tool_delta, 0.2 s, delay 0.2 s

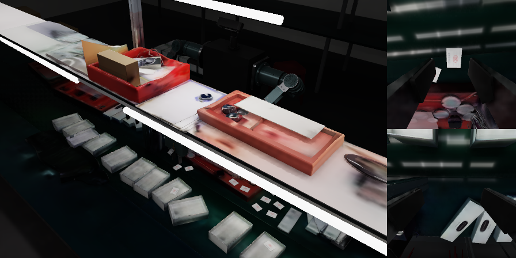R -376 1139 1768, -1 100 -4, -75 2 66, 80. L -95 1237 1500, 0 100 -1, -69 0 73, 45. Camera 1302, 0 56 83, 100 0 0

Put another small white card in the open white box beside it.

R500500500 L492506505501500501501
